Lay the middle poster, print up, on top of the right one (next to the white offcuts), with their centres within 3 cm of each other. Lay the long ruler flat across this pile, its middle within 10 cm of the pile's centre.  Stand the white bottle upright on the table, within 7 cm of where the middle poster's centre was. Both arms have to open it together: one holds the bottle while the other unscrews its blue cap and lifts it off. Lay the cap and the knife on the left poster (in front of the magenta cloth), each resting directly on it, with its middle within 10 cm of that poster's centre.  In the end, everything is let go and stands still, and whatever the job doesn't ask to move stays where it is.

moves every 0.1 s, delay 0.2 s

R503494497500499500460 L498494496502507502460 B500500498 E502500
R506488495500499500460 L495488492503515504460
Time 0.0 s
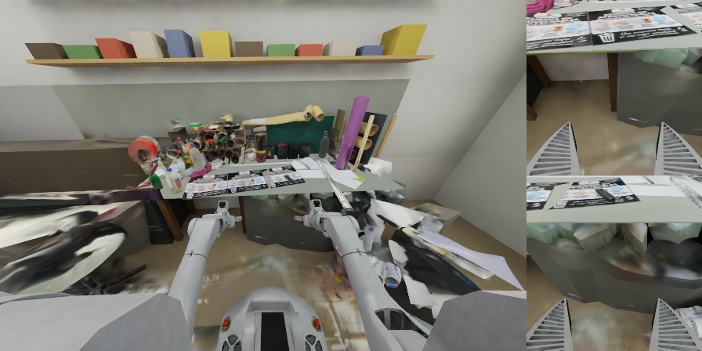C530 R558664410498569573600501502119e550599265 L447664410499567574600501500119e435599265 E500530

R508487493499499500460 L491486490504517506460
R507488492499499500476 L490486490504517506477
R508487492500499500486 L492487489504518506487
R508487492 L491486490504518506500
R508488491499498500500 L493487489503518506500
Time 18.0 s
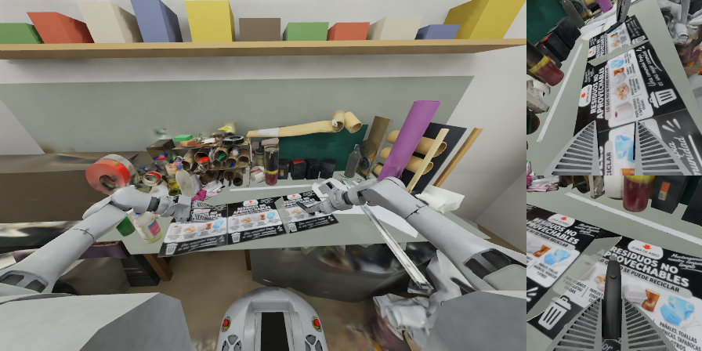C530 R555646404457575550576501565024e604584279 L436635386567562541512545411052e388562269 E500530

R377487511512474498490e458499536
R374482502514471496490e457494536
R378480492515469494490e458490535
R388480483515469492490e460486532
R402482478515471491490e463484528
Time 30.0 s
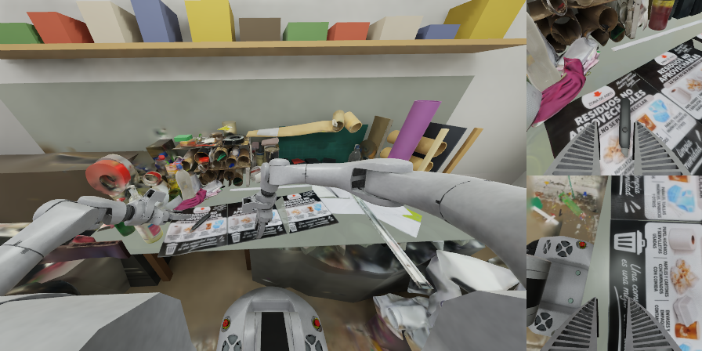C531 R490652368482598498479499598039e571557320 L399633383528569566591502459049e383559244 E500530

L476487458502490497500
L473483464503490497500
L471482471504489497500
L470481476505488497500
L467479483507486498507
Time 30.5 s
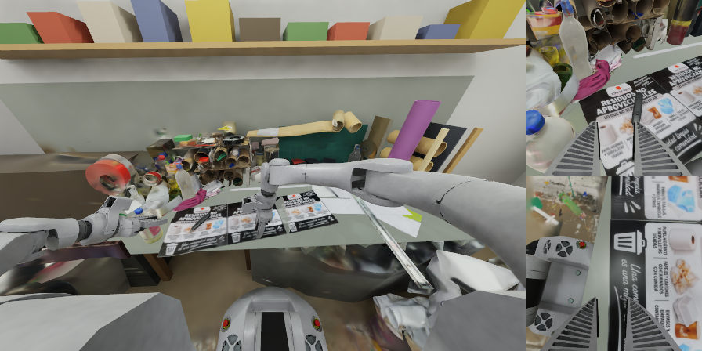C531 R490652368482598498479499598039e571557320 L384621365518563576597501476049e389561220 E500530

L465477487507484498507
L464476492508484498508
L463473496509484498505
L479484499505491498500
L496496500501498499500
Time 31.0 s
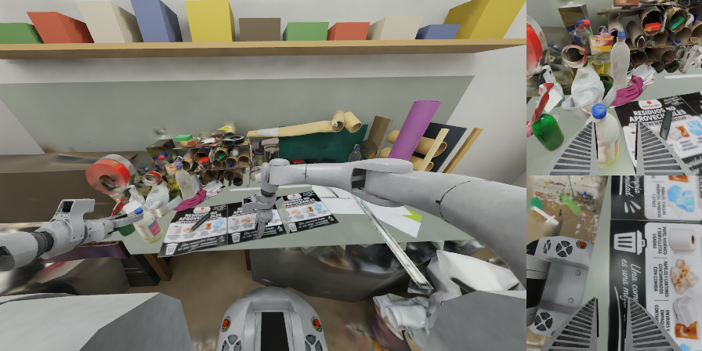C531 R490652368482598498479499598039e571557320 L365608359498552585600501502058e397568209 E500530

hold
Le503505502
Le503505502
hold
hold
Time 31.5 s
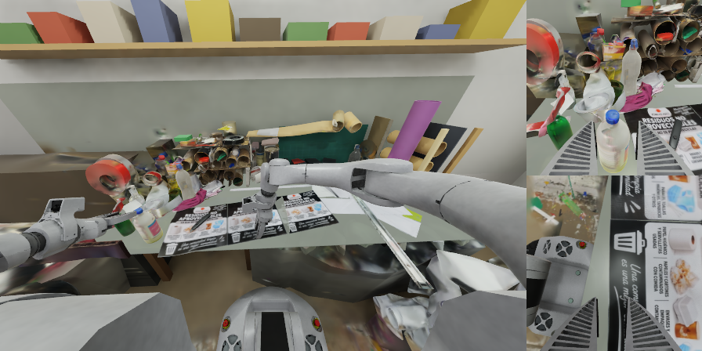C531 R490652368482598498479499598039e571557320 L362606359494550587600500507059e400571209 E500530

hold
R500502500
R500504500
R500505500
R499506499
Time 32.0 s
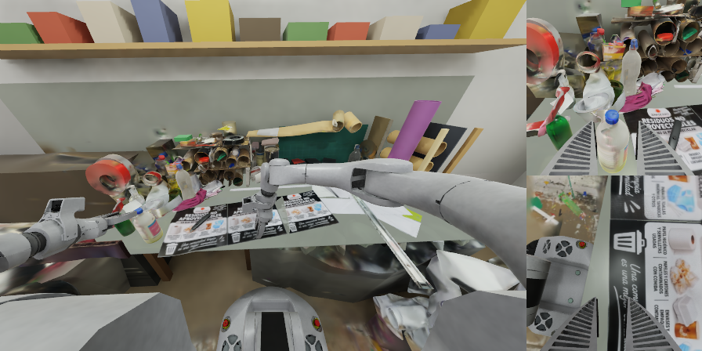C531 R490652368482598498479498598039e571557320 L362606359494550587600500507059e400572209 E500530

R498505499
R498505499
R499506500e499496502
R499507500e499496502
R497503503
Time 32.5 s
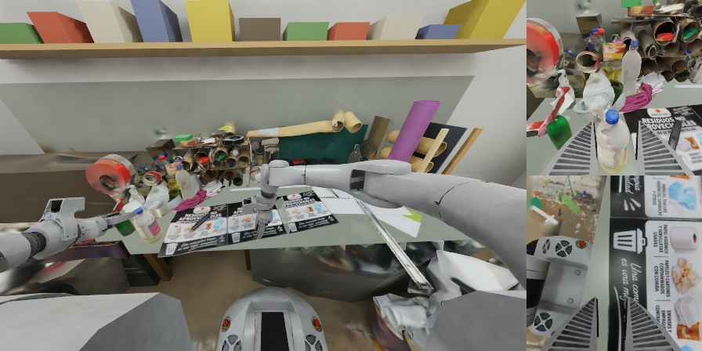C531 R490655368482598497479499598039e571558320 L362606359494550587600500507059e400572209 E500530

R497502501
R498504499
R498506498
R498507498
R498507498
